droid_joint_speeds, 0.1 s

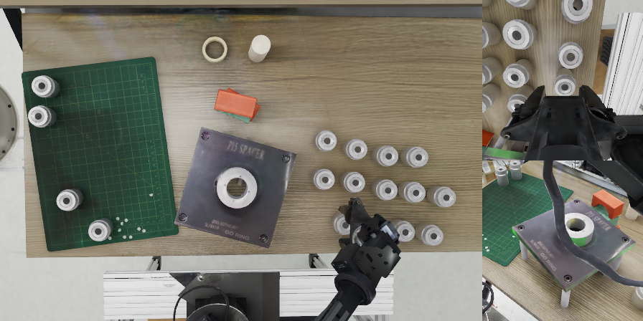R joints -52 3 33 3 55 36, 167 -204 67, -1 1 -100, -100 1 1, 44. Camera 311 2 866, -5 -5 -100, -1 -100 5

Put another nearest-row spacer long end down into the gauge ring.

[-0.04, 0.09, 0.16, 0.01, -0.32, -0.07, 0.15]
